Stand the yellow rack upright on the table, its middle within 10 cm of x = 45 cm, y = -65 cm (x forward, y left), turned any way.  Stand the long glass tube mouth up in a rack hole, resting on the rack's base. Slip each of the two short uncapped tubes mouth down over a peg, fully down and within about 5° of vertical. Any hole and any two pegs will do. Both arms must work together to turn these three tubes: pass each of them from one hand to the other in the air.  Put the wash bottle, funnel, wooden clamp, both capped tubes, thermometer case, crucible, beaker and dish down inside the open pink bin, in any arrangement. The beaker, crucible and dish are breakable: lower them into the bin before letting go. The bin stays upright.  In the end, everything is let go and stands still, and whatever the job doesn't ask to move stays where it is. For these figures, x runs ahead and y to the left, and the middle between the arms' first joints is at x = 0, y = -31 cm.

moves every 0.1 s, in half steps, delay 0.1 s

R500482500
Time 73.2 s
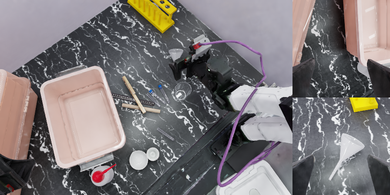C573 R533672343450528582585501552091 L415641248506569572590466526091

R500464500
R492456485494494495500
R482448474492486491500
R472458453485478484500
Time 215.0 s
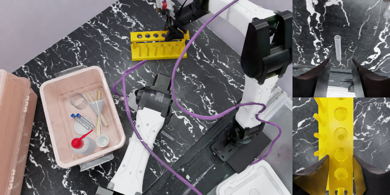C573 R519670365424565496494499600039 L513681277500600500559500581037

R501506498 L498500493
R501506498 L500496500
R501506498 L500494503
R501504498 L500494503
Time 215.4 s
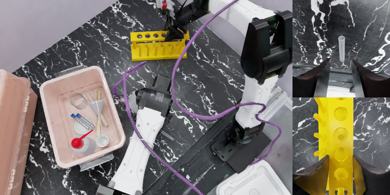C573 R519670365424565496494499600039 L513682276499600497559502580037

R501504498 L502494504
R501504498 L502494507
R501504498 L500494506
R500504500 L502496504
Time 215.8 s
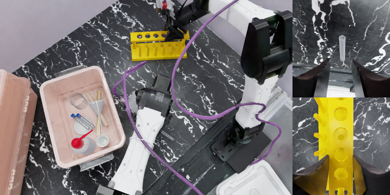C573 R519670365424565496494499600039 L513681276500600498559502580037

R500504500
hold
hold
hold
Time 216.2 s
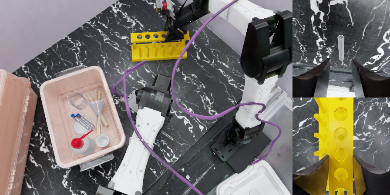C573 R519670365424565495494499600039 L513681277500600498559502581037

hold
hold
R502502501500500500517 L501506498
R502502501500500500517 L503512497
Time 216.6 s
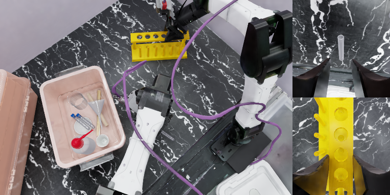C573 R519670365424565495494500600039 L513681277500600498559502581037

R500500503501500498514 L504514495
R499494504 L504518493
R498490506 L504516498
R499490507 L504514501
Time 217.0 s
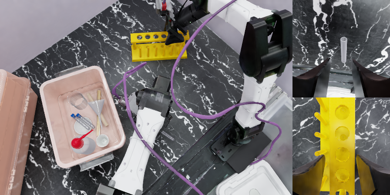C573 R519672364425566494494502600054 L512683275499600496559504580037

R499490507 L506510502
R499490507 L507512504506498500500
R499492507 L507510504504498498500
R499492507 L507510504505498497500
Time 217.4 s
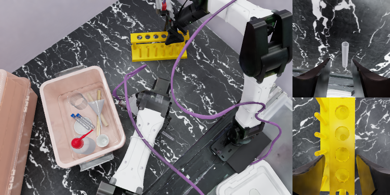C573 R519671364425566494494502600054 L512687275499600495559505580037

R500492506 L507510504505498497500
R500492506 L507510501
R500494506 L508506506507498498500
R502494504 L509504508507498498500
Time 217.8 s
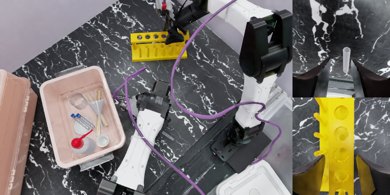C573 R519671364425566494494502600054 L512690274499600495559505581037

R500494503 L508506506507498498500
R502496501 L507506504
R500494500 L507508504
R500494500 L507506504
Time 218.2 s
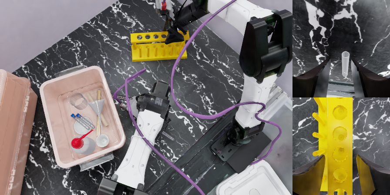C573 R519671365425566495494501600054 L512692274499600496559504581037

R500494500 L509506505
R500494500 L507510504
R500496500 L507514504
R500500500 L500500500500500500500
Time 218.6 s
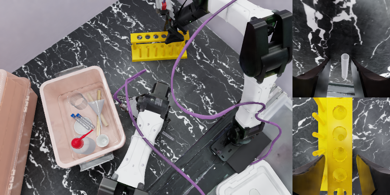C573 R519671365425566495494500600054 L512693275499600496559504581037

R500500500
hold
hold
L502500504501500498463
L502500504501500498463
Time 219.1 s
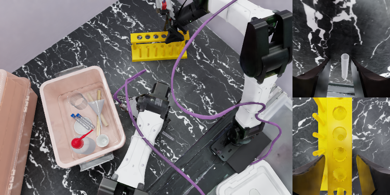C573 R519671365425566495494500600054 L512693275499600496559503581030

L500500503501500498477
L502500501502500501491
L502500501500500500491
L500500500500500500491
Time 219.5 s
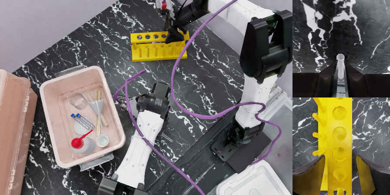C573 R519671365425566495494500600054 L512693275499600496559503581010

L500492500
L502486501
L502478501
L500470500
L497476495
L497484492
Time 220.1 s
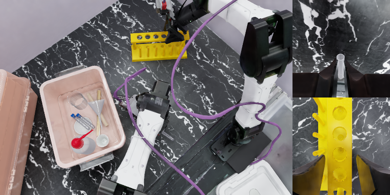C573 R519671365425566495494500600054 L513690276500600498559502581010

L497488492
L498490493
L497490495
L498490496
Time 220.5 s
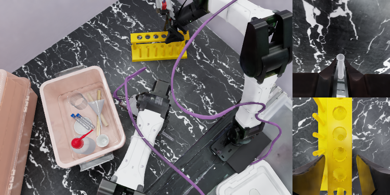C573 R519671365425566495494500600054 L513690276500600497559502581010

L498490496
L500492497
L498494499
L500494500
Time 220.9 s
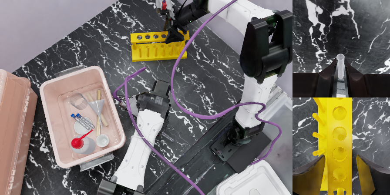C573 R519671365425566495494500600054 L512689275499600496559503581010

L500494500
L500494500
L502494501
L502494501
L502494501
L499496502
L500496500
L502496501
L502496501
L499496502
L499496502
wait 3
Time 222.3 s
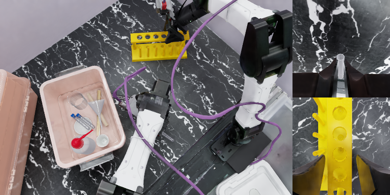C573 R519671365425566495494500600054 L512689275499600497559503581010

hold
L500504500
R500482500 L501486498
R500464500 L501466498
R490432487497508497500 L505432497505506494491
R482410469495516493500 L508400497509512487491
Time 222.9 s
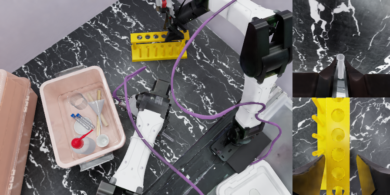C573 R518668366425566496494499600054 L512687275499600497559503581010

R471392438492528494500 L495376493518512476491
R458374420494538495500 L483360496524510468491
R456372407494548500500 L453374502520492470491
R464390404492554503500 L422398515515474473491
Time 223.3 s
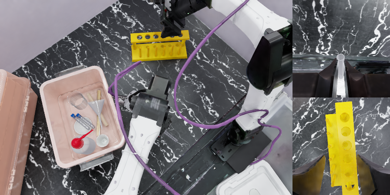C573 R513651359425566504504498600054 L513668274510599506561489578010

R475426418488554505484 L421442522504468480491
R481448436488550508484 L432476515495468485491
R483462449489548509489 L448486508492468485491
R489482470492536506500 L471490504492476488491
